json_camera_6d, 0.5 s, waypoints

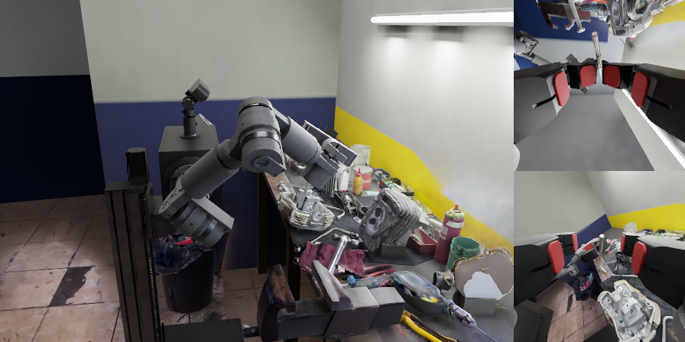R 229 -123 1459, 8 -17 98, 84 54 3, 106. L 206 -93 1582, 36 17 -92, 93 -12 34, 2. Base. Head 0 45. Camera 724, 0 -94 -34
{"right": {"position": [0.229, -0.123, 1.459], "rotation": [0.534, -0.825, -0.185, 0.842, 0.539, 0.028], "gripper": 0.106}, "left": {"position": [0.206, -0.093, 1.582], "rotation": [0.049, 0.978, 0.203, 0.932, -0.118, 0.343], "gripper": 0.002}, "base": [0.000, 0.000, 0.000], "head": [0.000, 0.784]}

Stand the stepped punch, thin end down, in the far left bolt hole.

{"right": {"position": [0.235, -0.122, 1.523], "rotation": [0.564, -0.802, -0.197, 0.821, 0.570, 0.033], "gripper": 0.106}, "left": {"position": [0.206, -0.094, 1.582], "rotation": [0.049, 0.978, 0.203, 0.932, -0.118, 0.344], "gripper": 0.000}, "base": [0.000, 0.000, 0.000], "head": [0.000, 0.786]}
